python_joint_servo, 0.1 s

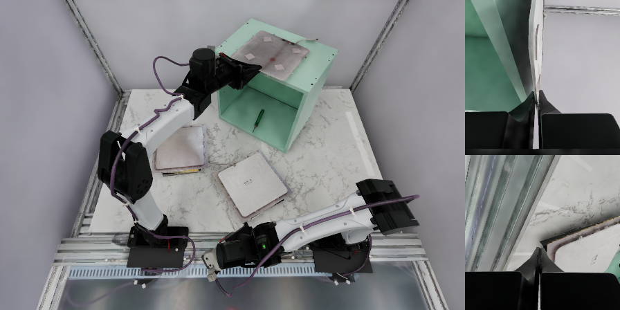R joints 102 96 62 -37 23 -25, 5 31 73, 31 37 -88, 76 46 46, 0. L joints -28 97 83 8 18 -88, 431 -14 365, 70 -71 -9, 7 -6 100, 3. Camera -162 50 838, 51 1 -86, 2 -100 0
right.servo_j([1.780, 1.684, 1.081, -0.653, 0.399, -0.429])
right.gripper.move(0.000)
left.servo_j([-0.482, 1.693, 1.456, 0.144, 0.312, -1.538])
left.gripper.move(0.003)

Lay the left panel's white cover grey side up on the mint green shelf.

left.servo_j([-0.482, 1.692, 1.456, 0.143, 0.312, -1.538])
left.gripper.move(0.000)
